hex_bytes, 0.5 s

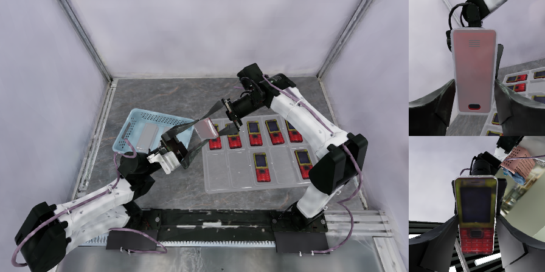R 2 529 336, -87 40 -29, 48 53 -70, 55. L -28 526 313, 85 -43 31, 51 55 -66, 60. Camera 857, -2 87 50, 100 3 0

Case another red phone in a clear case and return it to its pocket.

80F8027DB8068098008DB7FF80F7E07E17E57F1823
